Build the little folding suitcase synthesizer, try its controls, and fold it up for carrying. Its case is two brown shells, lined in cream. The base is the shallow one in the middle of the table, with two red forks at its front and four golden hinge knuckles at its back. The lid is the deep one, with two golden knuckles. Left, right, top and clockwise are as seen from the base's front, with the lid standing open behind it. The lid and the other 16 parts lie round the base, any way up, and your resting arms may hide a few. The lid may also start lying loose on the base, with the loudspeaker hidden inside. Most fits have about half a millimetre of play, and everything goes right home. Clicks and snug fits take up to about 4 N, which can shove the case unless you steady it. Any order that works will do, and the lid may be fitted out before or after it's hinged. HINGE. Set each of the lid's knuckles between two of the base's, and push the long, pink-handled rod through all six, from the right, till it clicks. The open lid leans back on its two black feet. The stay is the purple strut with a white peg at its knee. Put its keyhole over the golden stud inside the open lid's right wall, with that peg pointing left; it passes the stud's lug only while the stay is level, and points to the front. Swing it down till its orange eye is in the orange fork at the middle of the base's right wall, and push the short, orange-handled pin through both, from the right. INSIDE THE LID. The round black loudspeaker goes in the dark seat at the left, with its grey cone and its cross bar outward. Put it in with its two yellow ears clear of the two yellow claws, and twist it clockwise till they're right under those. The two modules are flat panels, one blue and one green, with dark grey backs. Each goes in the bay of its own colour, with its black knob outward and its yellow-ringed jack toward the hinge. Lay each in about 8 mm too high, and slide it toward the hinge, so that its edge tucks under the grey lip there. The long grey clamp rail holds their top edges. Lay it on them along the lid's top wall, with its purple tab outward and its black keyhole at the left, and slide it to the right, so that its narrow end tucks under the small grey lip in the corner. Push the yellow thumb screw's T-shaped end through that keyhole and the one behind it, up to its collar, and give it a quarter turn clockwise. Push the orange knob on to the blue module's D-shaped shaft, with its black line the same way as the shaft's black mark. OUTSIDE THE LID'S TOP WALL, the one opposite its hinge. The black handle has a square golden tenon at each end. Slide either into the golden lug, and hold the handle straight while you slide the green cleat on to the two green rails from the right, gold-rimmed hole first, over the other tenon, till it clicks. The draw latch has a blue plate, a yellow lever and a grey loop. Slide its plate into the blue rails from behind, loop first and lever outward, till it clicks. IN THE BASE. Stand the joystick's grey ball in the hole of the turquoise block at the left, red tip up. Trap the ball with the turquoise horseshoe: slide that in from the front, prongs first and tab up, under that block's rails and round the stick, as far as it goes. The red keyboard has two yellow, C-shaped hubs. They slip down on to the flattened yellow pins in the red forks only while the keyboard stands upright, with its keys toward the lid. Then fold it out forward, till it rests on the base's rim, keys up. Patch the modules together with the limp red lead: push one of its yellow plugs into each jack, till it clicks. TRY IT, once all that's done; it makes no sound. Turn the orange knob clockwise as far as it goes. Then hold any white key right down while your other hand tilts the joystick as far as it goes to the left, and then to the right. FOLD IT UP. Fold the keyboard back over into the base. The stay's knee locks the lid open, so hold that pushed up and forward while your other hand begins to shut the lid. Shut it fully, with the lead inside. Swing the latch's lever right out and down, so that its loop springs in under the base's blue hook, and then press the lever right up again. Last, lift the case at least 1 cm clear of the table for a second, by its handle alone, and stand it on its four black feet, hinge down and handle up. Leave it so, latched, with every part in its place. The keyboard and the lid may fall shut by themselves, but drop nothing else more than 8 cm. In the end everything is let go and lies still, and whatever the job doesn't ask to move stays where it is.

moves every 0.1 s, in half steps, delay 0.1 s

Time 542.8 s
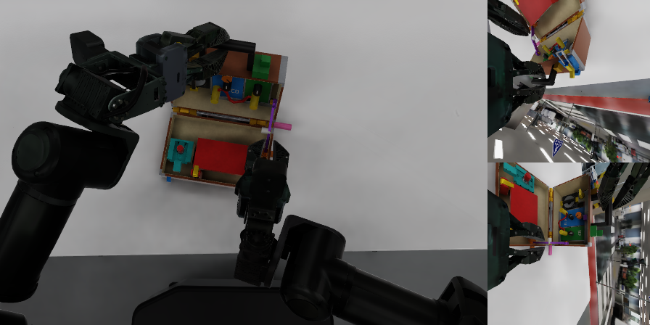C580 R516698293515558580598499482016e584645205 L496664328562557554511426566018e418643218

R537472448502486502500
R541478459502488500500e562482453
R516488473504478503500e555480458
R501496484505468505500
